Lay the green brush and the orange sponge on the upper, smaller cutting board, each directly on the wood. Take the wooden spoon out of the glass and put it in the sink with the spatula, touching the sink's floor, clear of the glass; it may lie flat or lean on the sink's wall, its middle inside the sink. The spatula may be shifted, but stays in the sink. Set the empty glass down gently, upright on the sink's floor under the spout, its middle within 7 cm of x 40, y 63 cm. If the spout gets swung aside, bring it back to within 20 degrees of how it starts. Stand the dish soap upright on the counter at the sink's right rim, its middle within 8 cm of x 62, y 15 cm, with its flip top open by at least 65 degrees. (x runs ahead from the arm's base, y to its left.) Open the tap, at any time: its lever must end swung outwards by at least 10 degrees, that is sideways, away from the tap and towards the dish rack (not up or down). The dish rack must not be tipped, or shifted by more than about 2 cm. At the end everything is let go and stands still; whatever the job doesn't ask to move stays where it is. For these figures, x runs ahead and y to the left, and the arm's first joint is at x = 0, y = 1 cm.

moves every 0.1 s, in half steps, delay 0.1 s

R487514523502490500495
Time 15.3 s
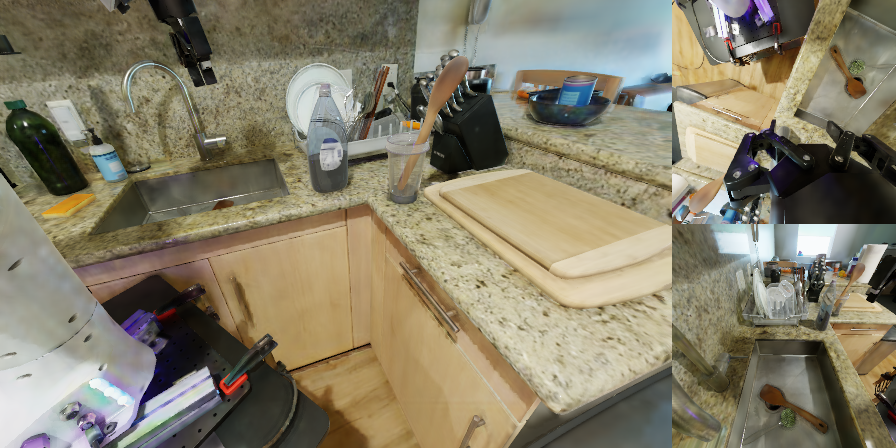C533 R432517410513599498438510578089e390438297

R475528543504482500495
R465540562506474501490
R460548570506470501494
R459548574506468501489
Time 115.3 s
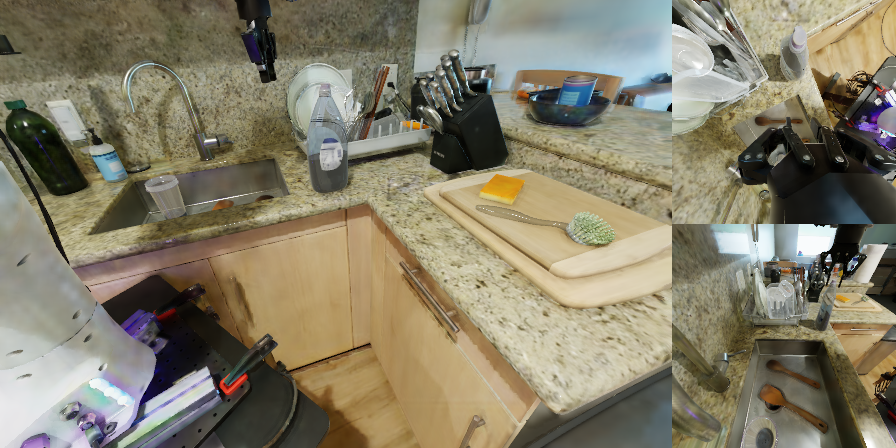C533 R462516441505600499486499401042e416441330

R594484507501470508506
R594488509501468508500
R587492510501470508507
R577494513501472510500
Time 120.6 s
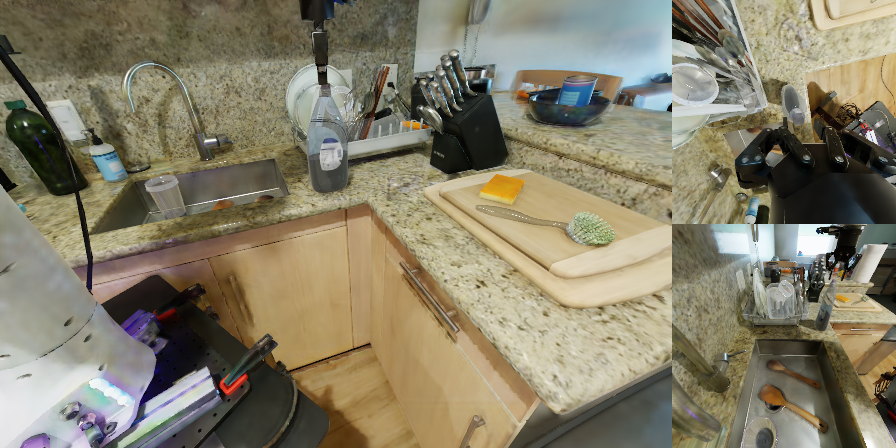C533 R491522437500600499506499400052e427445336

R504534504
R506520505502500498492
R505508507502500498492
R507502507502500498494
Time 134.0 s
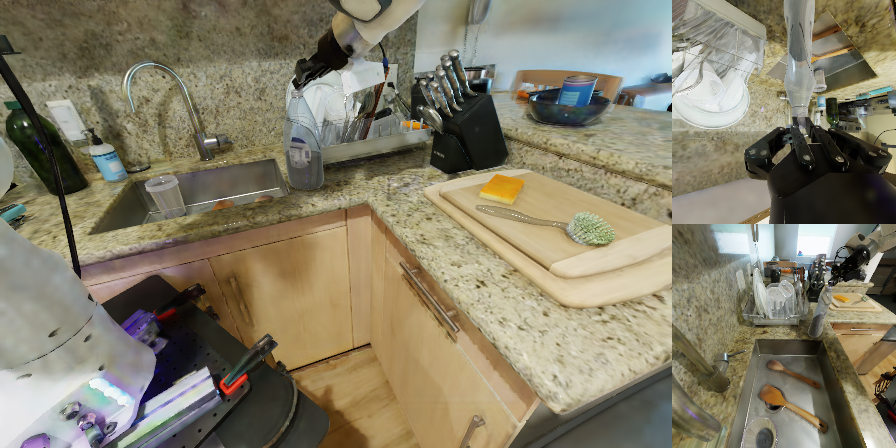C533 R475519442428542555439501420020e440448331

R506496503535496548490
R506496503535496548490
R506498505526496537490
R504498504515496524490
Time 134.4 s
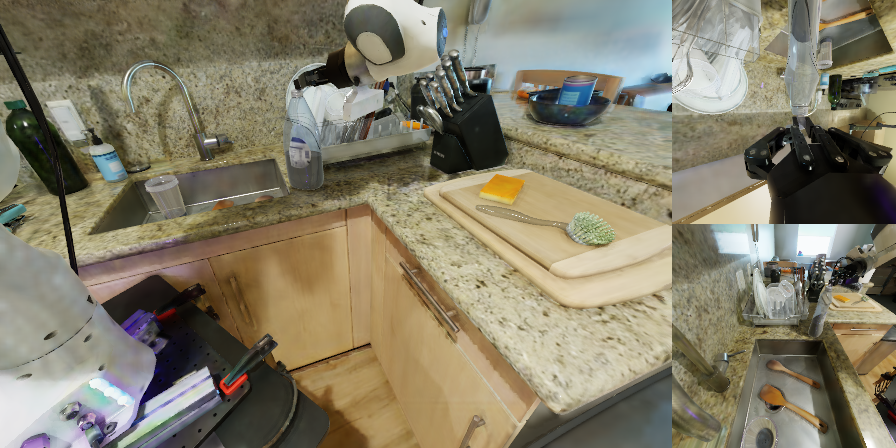C533 R476519442422516560439501421020e447453332

R503498506507496513490
R501498506501494506490
R501498506502494504490
R502498504502494504490
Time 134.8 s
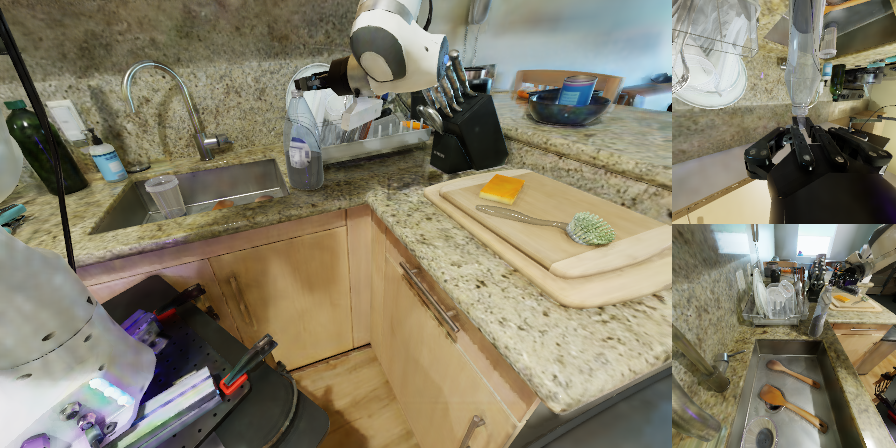C533 R476519442422512561439500421020e449455333

R504498504502494504490
R504498504
R504498504
hold
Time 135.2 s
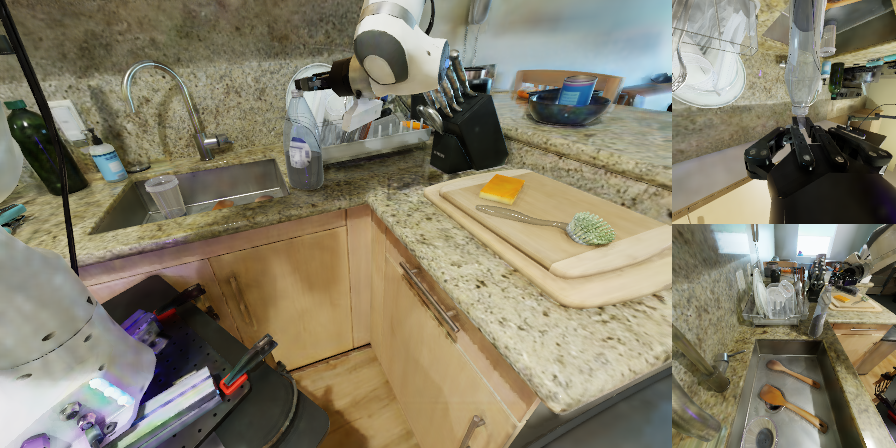C533 R476519443420509559440501420020e451456334

hold
hold
hold
hold
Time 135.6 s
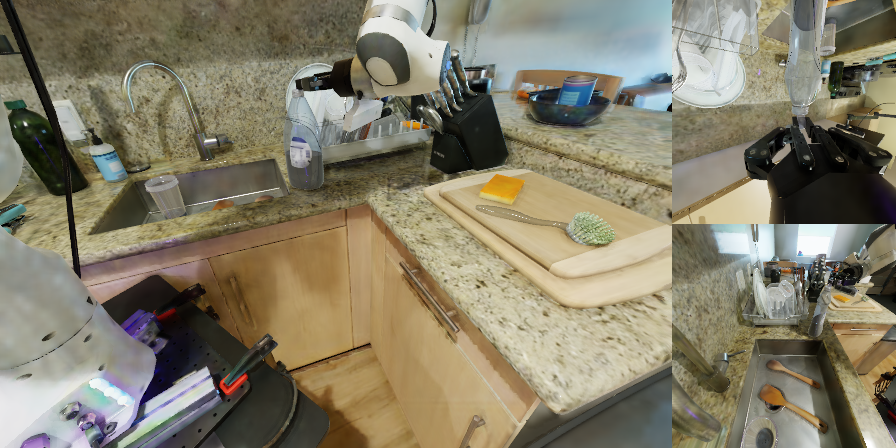C533 R476519443420509559441500419020e452457334

hold
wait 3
R498500498498502498525
R498500498498502498525
R498500498498502498525
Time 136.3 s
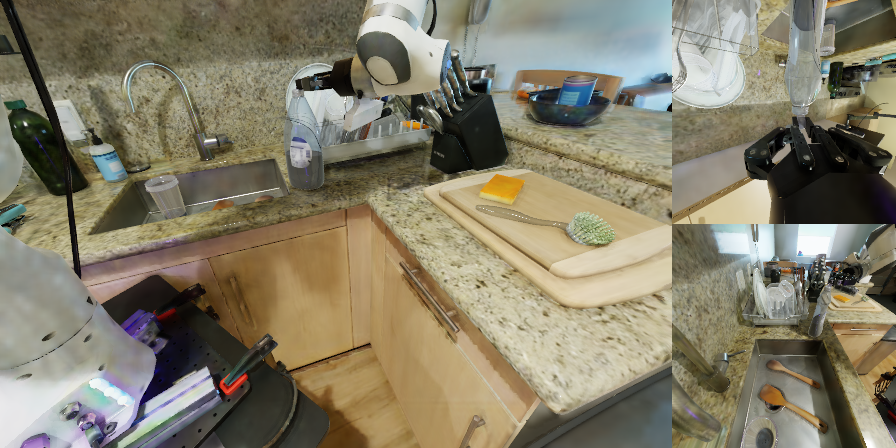C533 R476519443420510559441500419028e451457334

R498502498498502498516
R498508498498502500507
R498512498
R498514498
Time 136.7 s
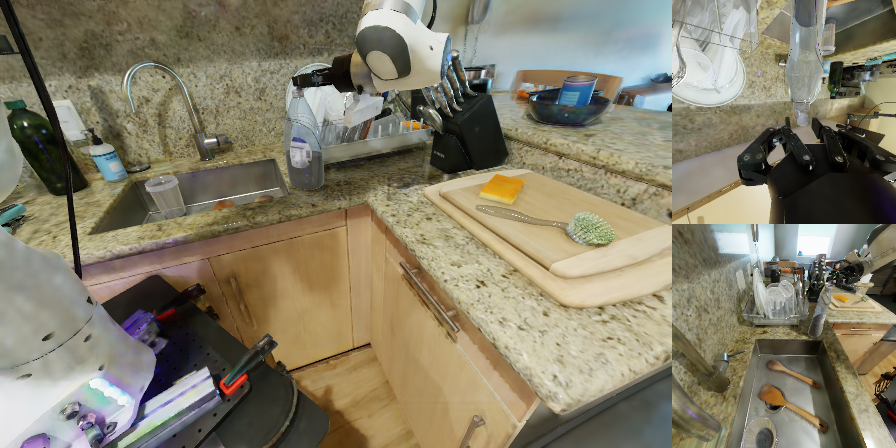C533 R476517443420510559441500419045e451456334

R498512498
R500510498
R500506500
hold
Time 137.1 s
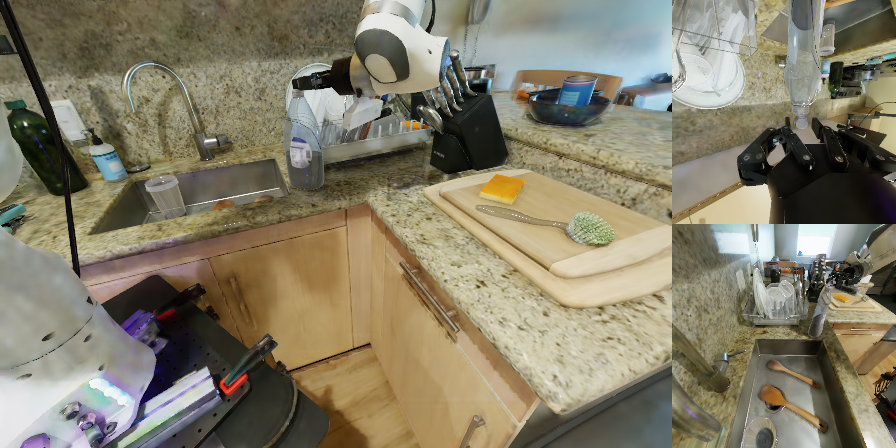C533 R476519443420510559440499420045e451456334

hold
R520488484502500498505
R540478470502500498505
R538478470
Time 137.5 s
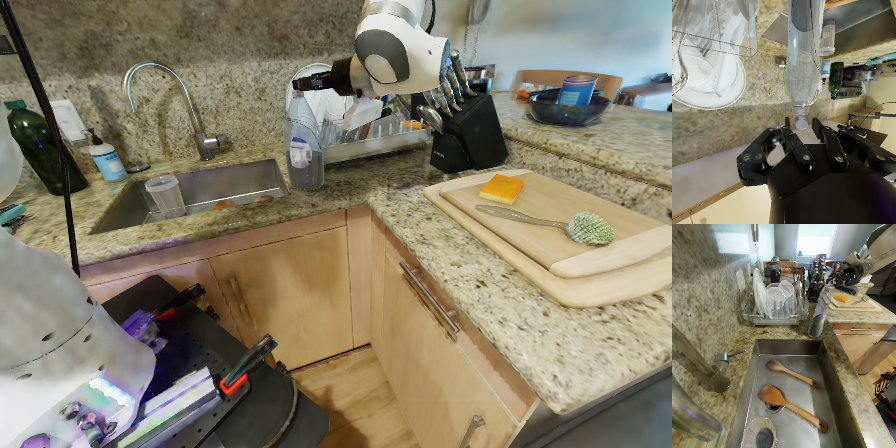C533 R478519442421511560440499420050e451456333

R544470465502498498505
R542466464502496500505
R542466466502494500500
R531472475500494502500
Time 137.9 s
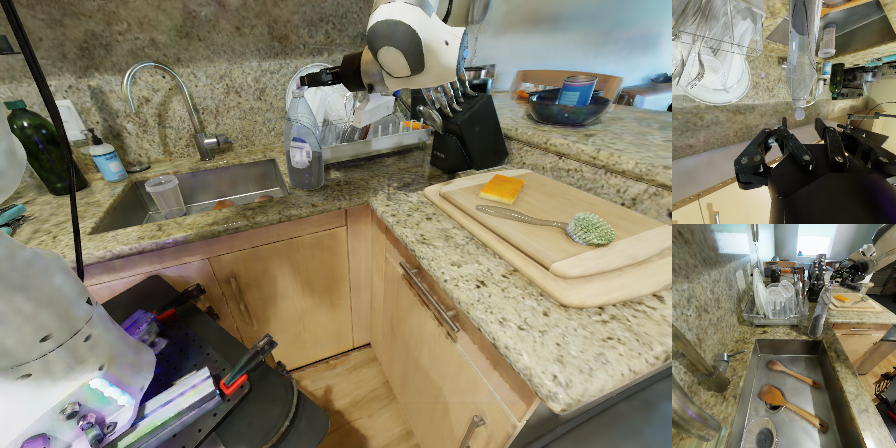C533 R484516437422511561438501421055e452456331

R529476479500494502506
R524480485500494504506
R522482484500494504500
R522484484500494504500
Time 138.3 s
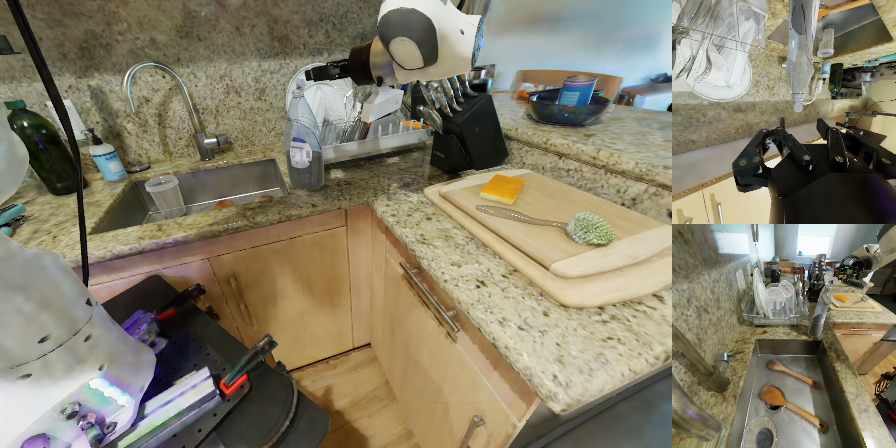C533 R487513435422512561438501421061e452456330

R524486485500494504500
R524486487500494504500
R524486487500494504500
R521488488500494504500
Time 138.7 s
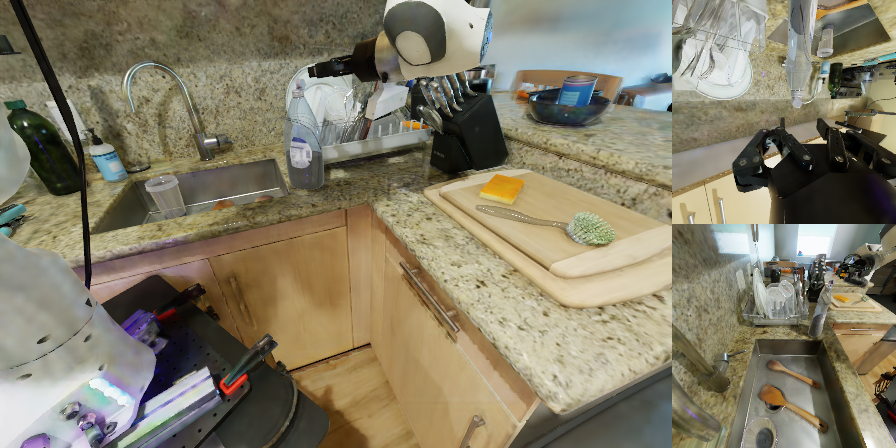C533 R489512433422512561438501421061e453456329

R517492492500494504500
R515494496502494504500
R510496497502492504500
R510496497502492504500
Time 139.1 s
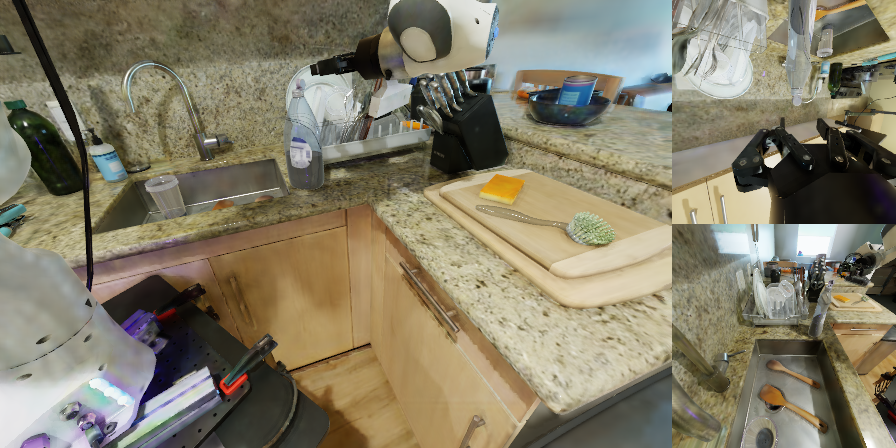C533 R490511432422512561438501421061e453456329

R510496497500494504500
R510498497500494504500
R510498499
R508498499
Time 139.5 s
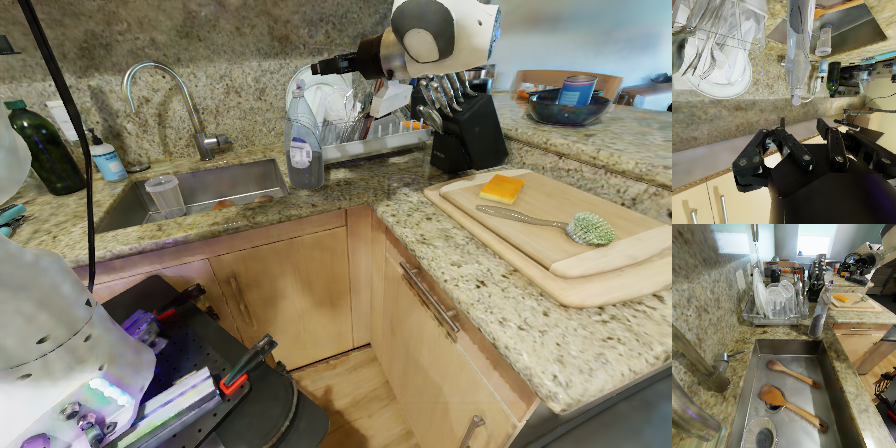C533 R491511432421511560440500420061e454457329

R504498500
hold
hold
hold
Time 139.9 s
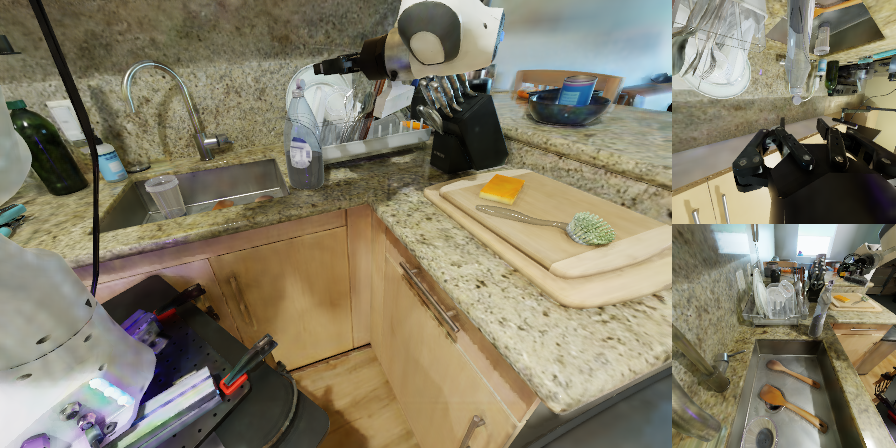C533 R492511432420510559441499420061e456458330

hold
hold
hold
hold
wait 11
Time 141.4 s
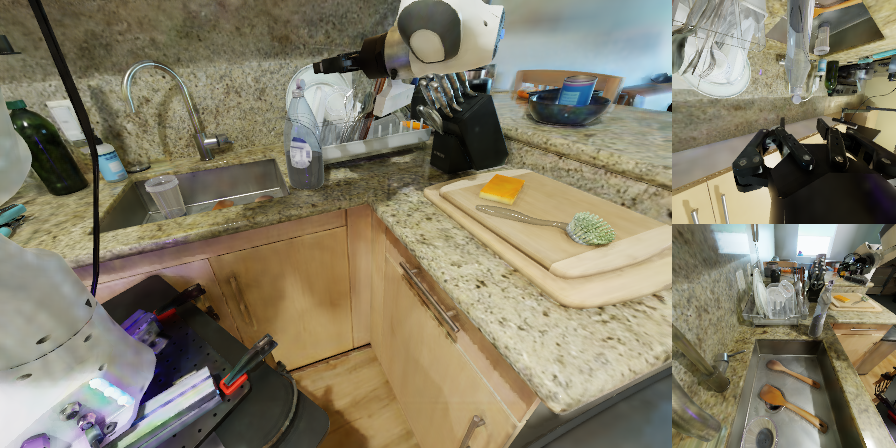C533 R491511431420510559441499419061e456458330

hold
hold
hold
hold
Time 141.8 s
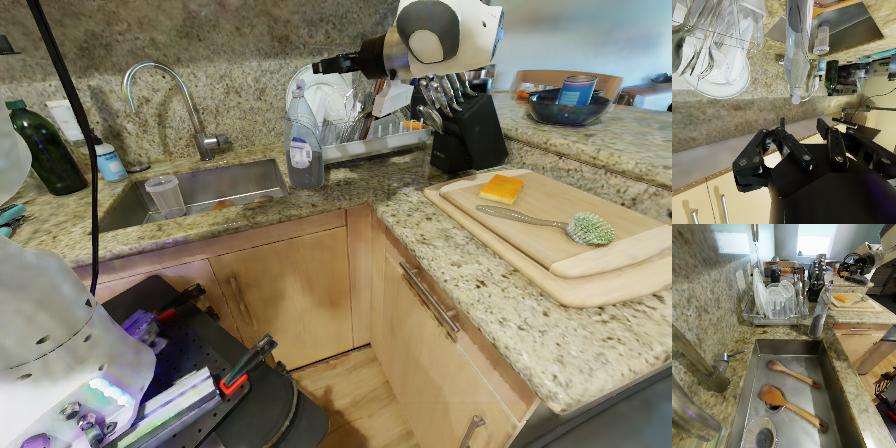C533 R491511431420510559441499419061e455458330

hold
hold
hold
hold
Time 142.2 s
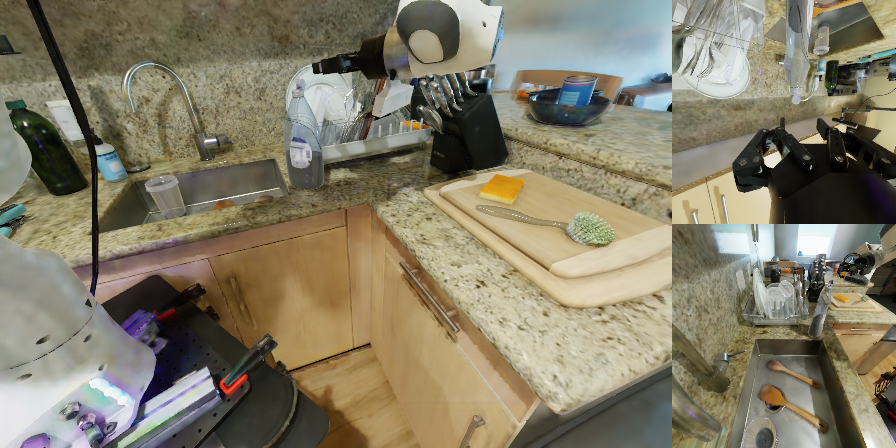C533 R491511431420510559441499420061e455458330

hold
hold
hold
hold
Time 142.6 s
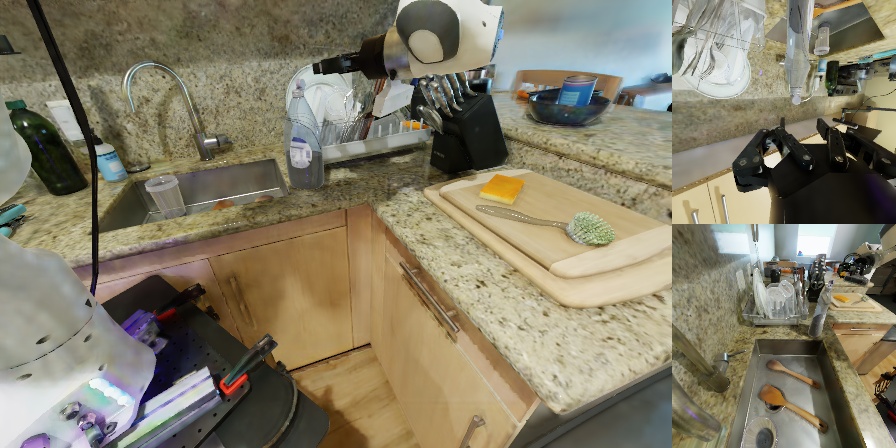C533 R491511432420511559440499420061e455458330

hold
hold
hold
hold
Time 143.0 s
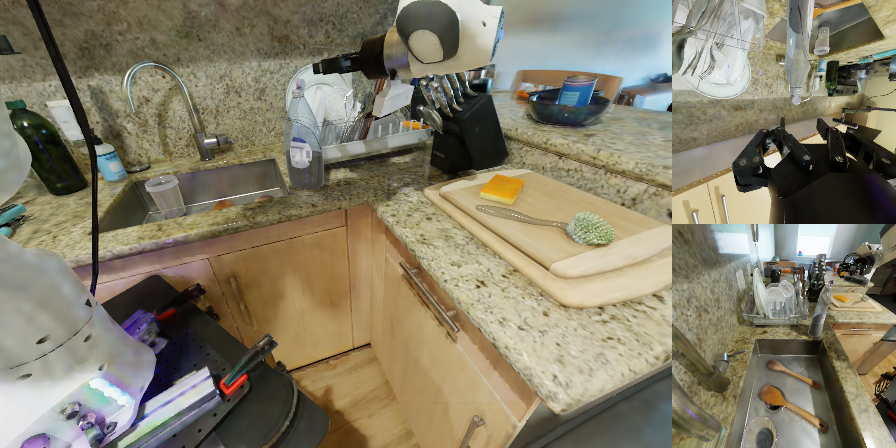C533 R491511432420511559440499420061e455458330

done
